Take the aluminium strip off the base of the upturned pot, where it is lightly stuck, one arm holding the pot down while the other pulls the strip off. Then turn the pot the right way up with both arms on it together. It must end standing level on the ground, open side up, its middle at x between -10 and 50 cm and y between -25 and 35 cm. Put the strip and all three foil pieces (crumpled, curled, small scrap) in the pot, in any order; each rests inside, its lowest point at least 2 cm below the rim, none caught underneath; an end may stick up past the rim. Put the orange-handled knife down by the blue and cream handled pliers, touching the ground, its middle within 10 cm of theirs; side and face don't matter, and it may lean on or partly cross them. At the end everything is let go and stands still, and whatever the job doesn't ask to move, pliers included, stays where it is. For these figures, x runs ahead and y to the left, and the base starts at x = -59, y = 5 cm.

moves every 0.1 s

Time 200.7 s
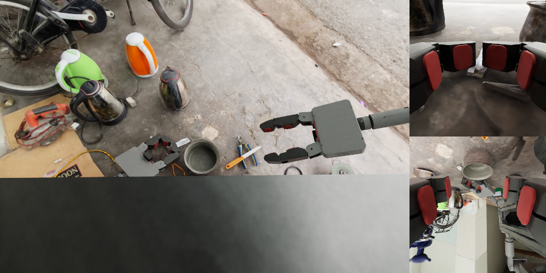C566 R566674319415553500500499400106e672577263 L468733344565534568571505429001e399629251 E500565

L502493503
L502491502
L501488501
L501488500
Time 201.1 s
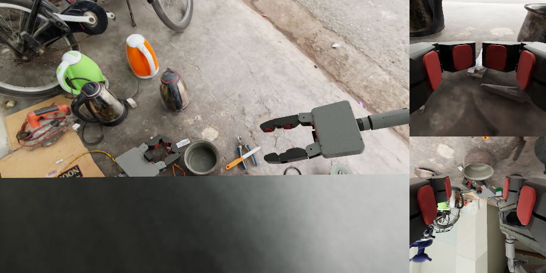C565 R564675325415553500499499400106e669576269 L465731349565535568571505429001e396627255 E500565

L501490500
R499502500 L500496500e493505487
R500504501 Le493507488
R500504500
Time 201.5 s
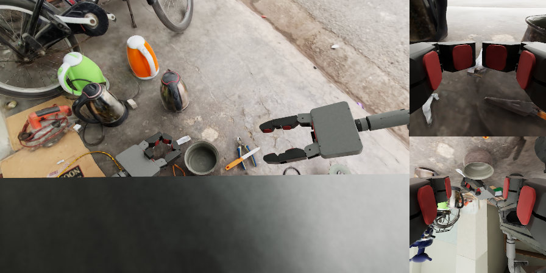C566 R561677326415553501498499400106e666578270 L463731353566533568570506429001e392629255 E500565

R500503500
R500502500
hold
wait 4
L501489500
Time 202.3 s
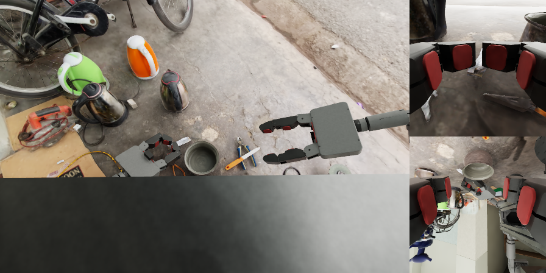C566 R561678326415553501498499400106e665578270 L464730353566533568570505429001e391629253 E500565

L500488500
L498484497
L501469496498503502500
L504455494496506504500
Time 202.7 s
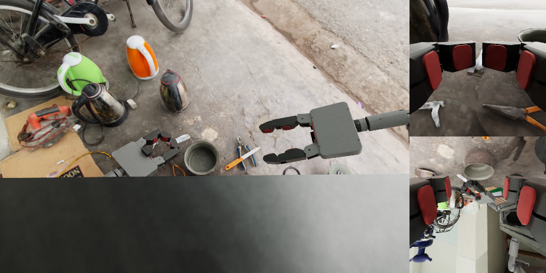C566 R561678326415553501499499400106e665578270 L463719353567536565569505427001e380628236 E500565

L510455487494509507500
L516457482493511508500
L514475483495510508500
L508491488497508508500
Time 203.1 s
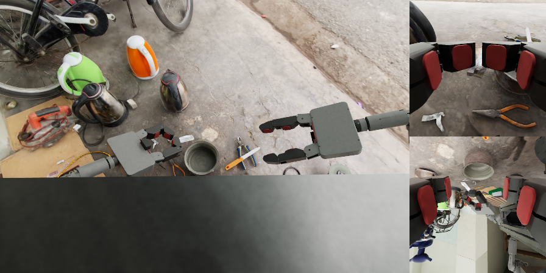C566 R561678326415553501499499400106e665578270 L470705346571547552557505418001e357619238 E500565

L507495492497507508500
L507495494497506507500
L508496494498506506500
L508498493498506506500
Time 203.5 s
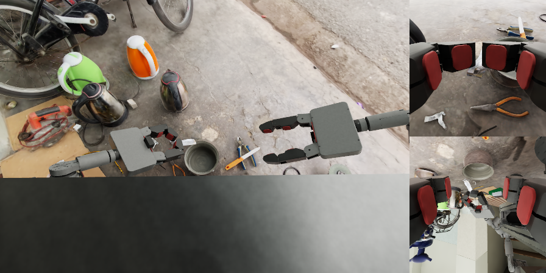C566 R561678326415553501499499400106e665578270 L473704343570556544549507413001e348611254 E500565

L510497493498506506500
L510497493498506506500
L507497495498505505500
L507499496498504504500
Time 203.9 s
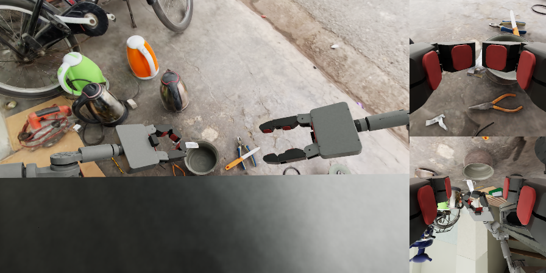C566 R561678326415553501498499400106e665578270 L477703340569563537541508409001e346605267 E500565

L509501491497504505500
L512500489496505505500
L512500490497505505500
L511500490497505504500
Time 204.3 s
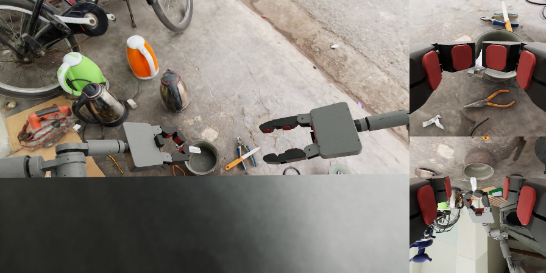C566 R561678326415553501498499400106e665578270 L481703336566569529533507406001e350607271 E500565

L510501492497505505500
L510502492497505505500
L510501492498505504500
L508501493498504504500e514508504
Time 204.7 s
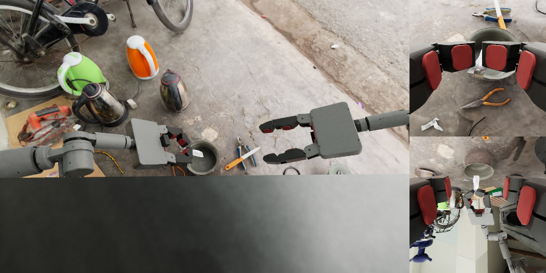C566 R561678326415553501498499400106e665578270 L485704333563574522526506404001e355608275 E500565

L508501494499504503500e514509502
L508500494499503503500
L506501495499502503500
L505501497499503502500
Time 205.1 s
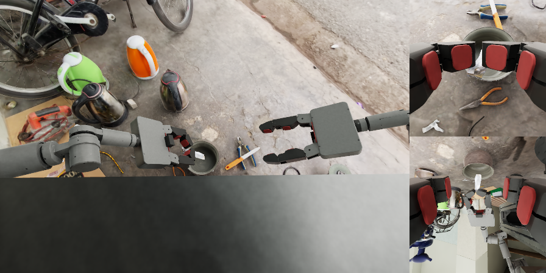C566 R561678326415553501498499400106e665578270 L488704331561577518522506403001e360611276 E500565

L505501497499503502500e514511496
L504501497499502502500e517516490
L504503496498502502500
L504502495498502502500
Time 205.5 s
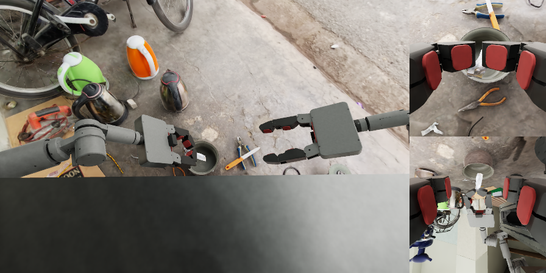C566 R561678326415553501498499400106e665578270 L490705329560579514518504402001e365614276 E500565

L503501497e514511493
L503501498500502501500e516515487
L503502497
L504502496499501502500
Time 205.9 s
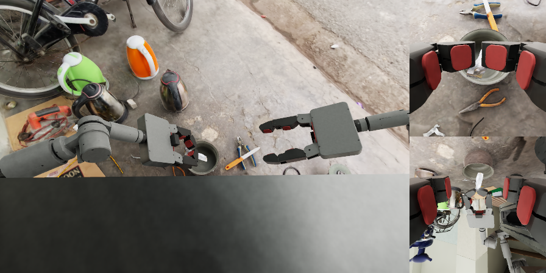C566 R561678326415553501498499400106e665579270 L491704329558580513516505401001e370618274 E500565

L503501497499501502500e516509495
L502501498499502502500e517511491
L503501498
L504501497499501501500
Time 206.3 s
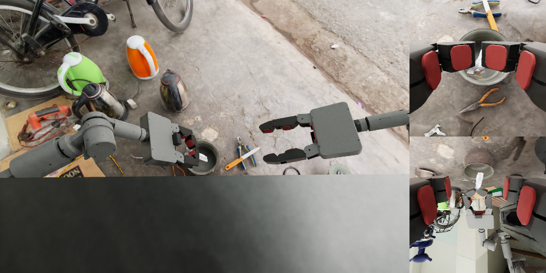C566 R561678326415553501498499400106e665579270 L492705329557582511514504401001e376620273 E500565

L503501497499502501500
L502501498e515507494
L503501499500501501500e517509491
L502501499
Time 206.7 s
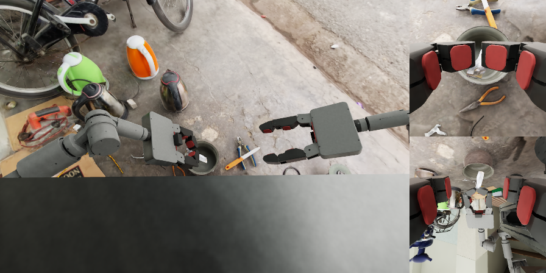C566 R561678326415553501498499400106e665579270 L493705328555583510512504401001e380622272 E500565

L501500498
hold
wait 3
L501506499500500501500
L502512499
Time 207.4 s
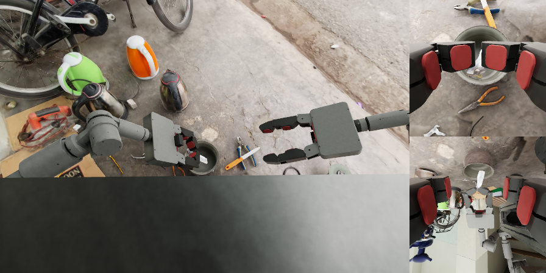C566 R561678326415553501498499400106e665579270 L493707328555583510512504401001e381623271 E500565

L502513499500500502500
L502511499e514506493
L502510499e515507491
L501510499499500501500
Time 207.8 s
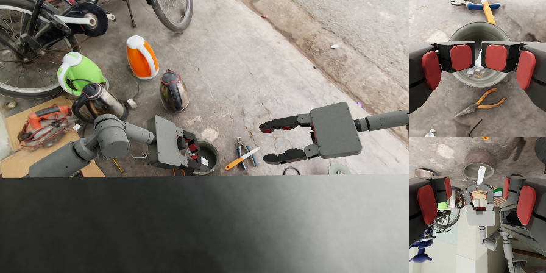C566 R561678326415553501498499400106e665579270 L494712327553584509512503401001e385625269 E500565

L501509499
L502507500500500501500
L502506499e510504495
L501506499e511504494
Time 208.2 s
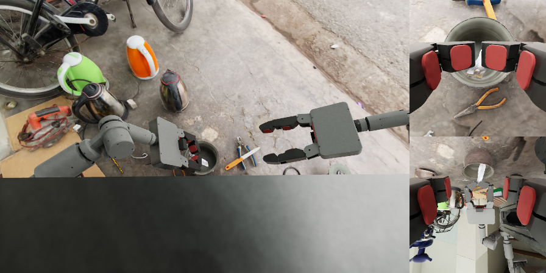C566 R561678326415553501498499400106e665579270 L495715327552585509512503401001e388625268 E500565

L501505499500500501500
L501504500
L501504500
L500504500
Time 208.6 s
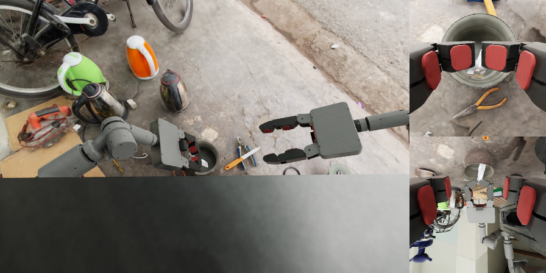C566 R561678326415553501498499400106e665579270 L494717327551585509512503401001e389626267 E500565

L500504500500500501500
L501504500e508502497
L501503500e508502496
L501503499
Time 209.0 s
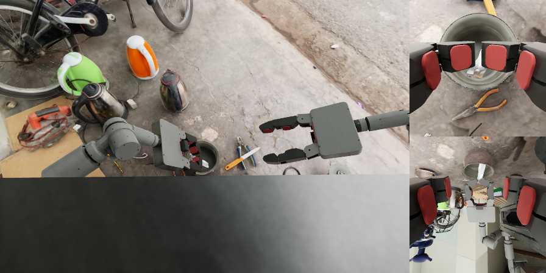C566 R561678326415553501498499400106e665579270 L495718326551586509512503401001e391626266 E500565

L501504500
L501504499499500501500
L501503499
L500503500
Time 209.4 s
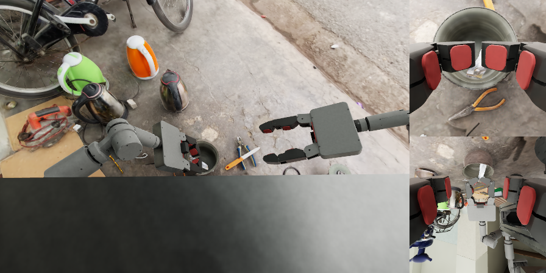C566 R561678326415553501498499400106e665579270 L495721325550586508511502401001e392627266 E500565

L500504500
L501503500
L501502500
Le505501497
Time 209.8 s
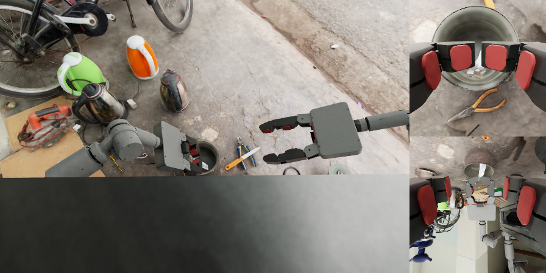C566 R561678326415553501498499400106e665579270 L495721325550586508511502401001e393627266 E500565

Le505501497
hold
hold
hold
L500500500500500501514
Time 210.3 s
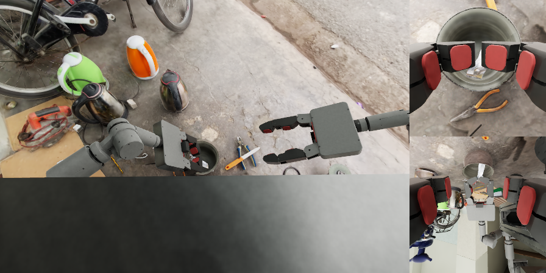C566 R561678326415553501498499400106e665579270 L495721326550586508512503401001e394627266 E500565

L500501500500500501510
L500502500500500500515
L499502500
L499501500500500500510
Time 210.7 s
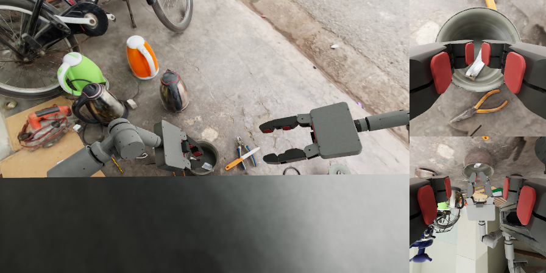C566 R561678326415553501498499400106e665579270 L495721326550586508512503401024e394627266 E500565

L500501500500500500508
L500500500500500500508
L500499500500500500522
L499493500
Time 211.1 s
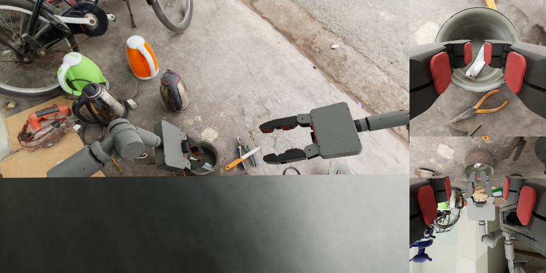C566 R561678326415553501498499400106e665579270 L495721326550586508511503401022e394627266 E500565

L497486500500500500505
L493474499500500500528
L489465498
L487460498500500501531
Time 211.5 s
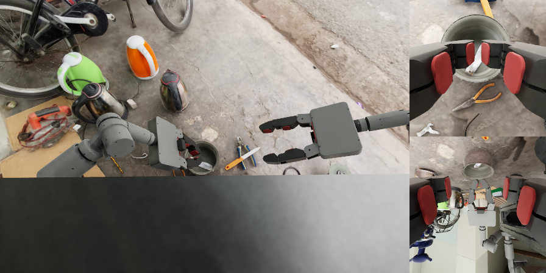C566 R561678326415553501498499400106e665579270 L492710325549587508511502401039e391626266 E500565

L486459498500500501540
L486466498500500500540
L487474498500500500540
L493487498500500500526
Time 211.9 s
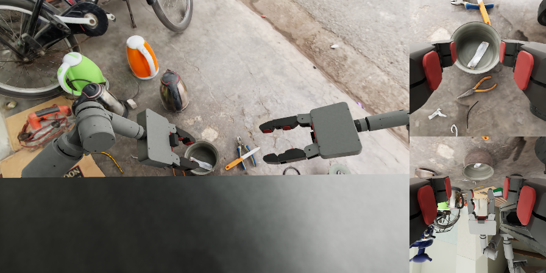C566 R561678326415553501498499400106e665579270 L487697324549587508511502401100e388625268 E500565

L498496500500500500513
L499500500500500500508
hold
hold
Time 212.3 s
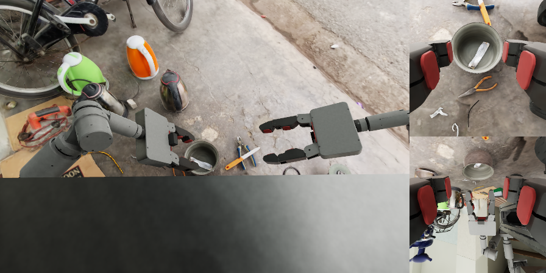C566 R561678326415553501498499400106e665579270 L487697324549587508511503401106e387625268 E500565

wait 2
L495501502501498498500
L489502504502497496500
L486503504501496496500
L486503504501496496500
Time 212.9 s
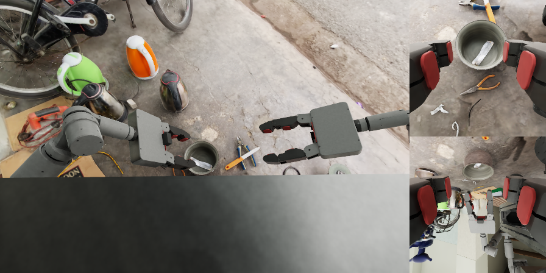C566 R561678326415553501498499400106e665579270 L482697326553584512516504401106e382626263 E500565

L487502504502496495500
L489503502501496496500
L489503502501496496500
L487502504501496496500
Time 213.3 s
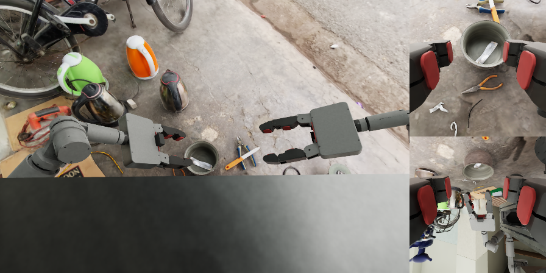C566 R561678326415553501498499400106e665579270 L478697328557580517522505402106e376626255 E500565

L486503504501496496500
L487503504501496496500
L487503504502496496500
L488503504501497496500e483495485
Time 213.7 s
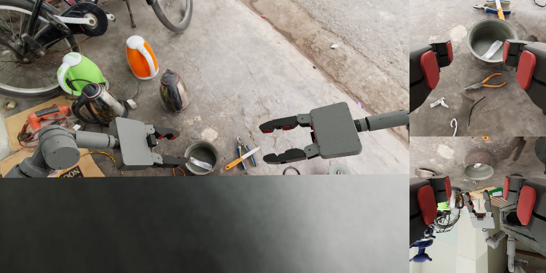C566 R561678326415553501499499400106e665579270 L472699330561576522528505404106e370625246 E500565

L488504503501497496500e483494487
L488502505502496495500
L487504505502495495500
L488505504501495496500
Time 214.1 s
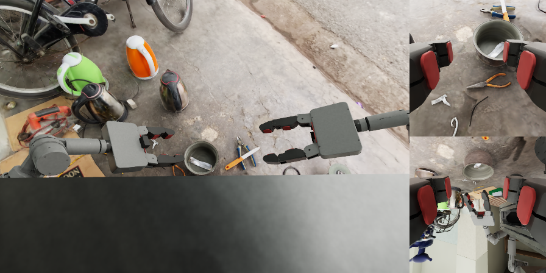C566 R561678326415553501499499400106e665579270 L467700332564571528534506406106e364623240 E500565

L487504504501496496500
L489503503501497496500
L489504504501496496500
L489505505501496495500
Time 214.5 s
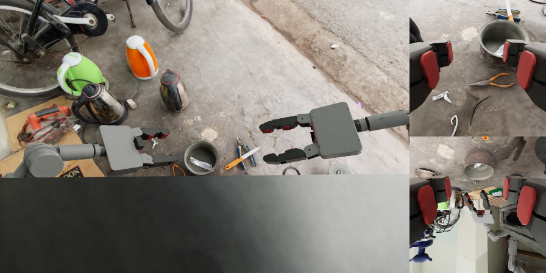C566 R561678326415553501499499400106e665579270 L462701334567567532539505408106e360621235 E500565

L488506505501495495500
L488505505502495495500
L488506504502495495500e488492492
L491504503501497497500e490494497
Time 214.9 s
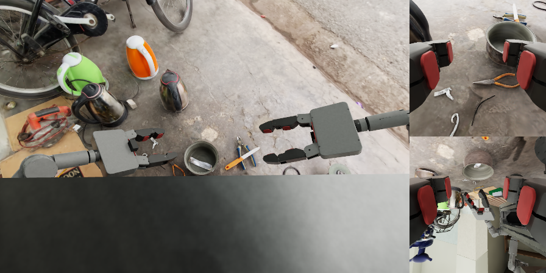C566 R561678326415553501499499400106e665579270 L457704336569562538545505411106e357619230 E500565

L492504504501495498500
L491506505502493497500
L489508505503492497500
L489507505503492497500
